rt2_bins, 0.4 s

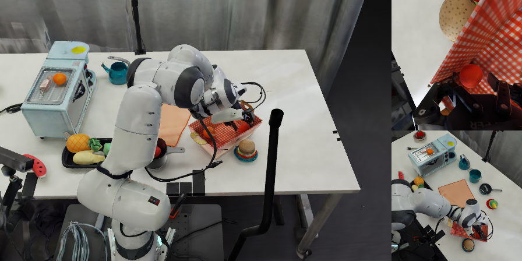R 528 -410 42, -9 -47 -88, 24 84 -48, 70. Camera -450 -179 1157, 65 -1 -76, -2 -100 0

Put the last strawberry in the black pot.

0 128 128 128 128 128 128 64
